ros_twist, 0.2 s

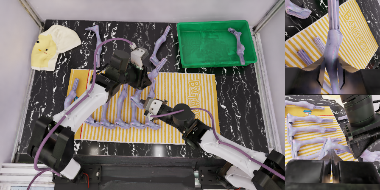R 277 36 166, 50 85 -20, 85 -42 32, 0. L 378 18 129, 38 -73 -57, -59 -67 46, 26. Camera 63 40 911, 31 0 -95, 1 -100 1

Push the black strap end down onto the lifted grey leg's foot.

right_twist: {linear: {x: 0.000, y: 0.001, z: -0.001}, angular: {x: 0.00, y: 0.00, z: 0.00}}
right_gripper: {position: 0.000}
left_twist: {linear: {x: -0.002, y: -0.003, z: -0.001}, angular: {x: 0.00, y: 0.00, z: 0.00}}
left_gripper: {position: 0.000}
